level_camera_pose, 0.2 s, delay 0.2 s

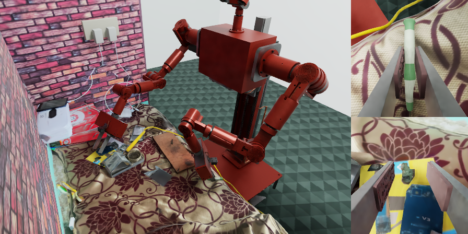R -373 738 809, -44 71 -55, -78 0 62, 38. L 163 777 664, 42 91 1, 1 0 -100, 12. Camera 793, 0 56 83, 100 0 0
R407684452456571445422500562038 L541694416542591501501500400012

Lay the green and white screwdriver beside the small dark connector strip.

L542689418542591502504501400000
